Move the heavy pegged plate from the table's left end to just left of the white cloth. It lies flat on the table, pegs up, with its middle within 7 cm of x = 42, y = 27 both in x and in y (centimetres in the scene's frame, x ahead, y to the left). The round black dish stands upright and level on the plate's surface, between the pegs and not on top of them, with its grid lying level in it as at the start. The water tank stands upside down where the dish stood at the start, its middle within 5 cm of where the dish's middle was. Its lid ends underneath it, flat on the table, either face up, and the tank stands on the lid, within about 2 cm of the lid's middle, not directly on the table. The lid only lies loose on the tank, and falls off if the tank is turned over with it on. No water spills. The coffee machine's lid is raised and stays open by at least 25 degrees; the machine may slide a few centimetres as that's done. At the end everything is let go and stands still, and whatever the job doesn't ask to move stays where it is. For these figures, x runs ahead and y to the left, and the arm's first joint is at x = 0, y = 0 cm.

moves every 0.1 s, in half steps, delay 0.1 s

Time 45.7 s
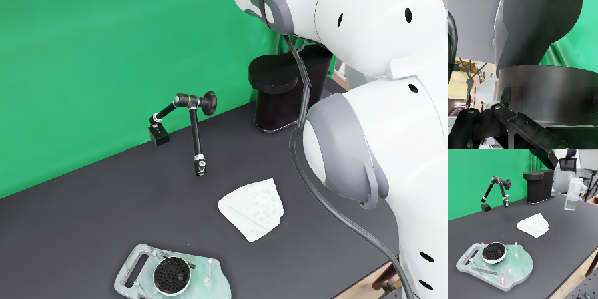C549 R544614461521588543424487563085e550562313

R569516519497512489500
R545506506497512489500
R518496493497512489500
R495488480497512489500
R493488482497510489500
R488478459497506491500
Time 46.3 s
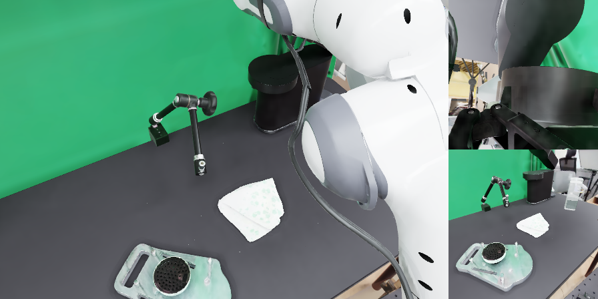C549 R543614460522588542424489564085e550561313

R491470439496504493500
R499472436494504494500
R526496427490498498500
R550520426486494500500
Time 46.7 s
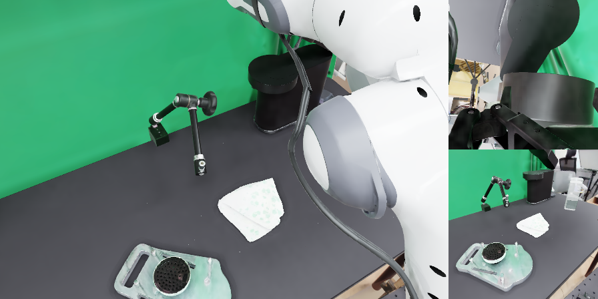C549 R539610454523588541423490563085e550558309

R573542423482488498500
R563540438487490498500
R561544446489488500500
R560548447487486501500
